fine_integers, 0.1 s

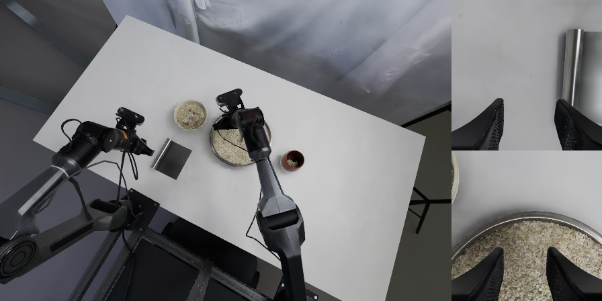R 457 117 92, 31 36 -88, 75 -66 0, 33. L 225 354 114, 22 9 -97, 2 -100 -9, 37. Camera 168 -2 786, 24 12 -96, 44 -90 0
45672,11665,9162,-26066,-11851,-6487,3262,22547,35450,11391,-30332,-81,-3370,3689

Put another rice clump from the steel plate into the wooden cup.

45540,12376,8404,-25943,-12140,-6491,3334,22537,35455,11384,-30330,-71,-3341,3756
